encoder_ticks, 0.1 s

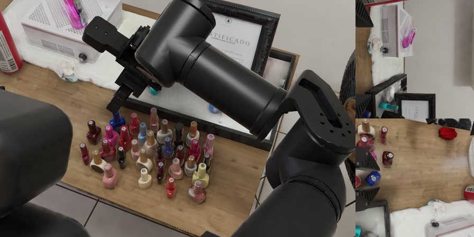R joints -74 -24 75 -100 -48 69 30, 452 72 113, 4 43 -90, 100 -9 0, 29. L joints 46 12 10 -143 14 16 -4, 382 240 144, 96 -13 -25, -13 -99 0, 108. Camera -41 -225 871, 54 17 -83, 32 -95 2
1211,1772,2901,908,1501,2830,2393,29,2575,2188,2166,419,2206,2230,2005,108

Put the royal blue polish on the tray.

1218,1773,2907,910,1506,2821,2390,29,2575,2188,2166,419,2206,2230,2005,108
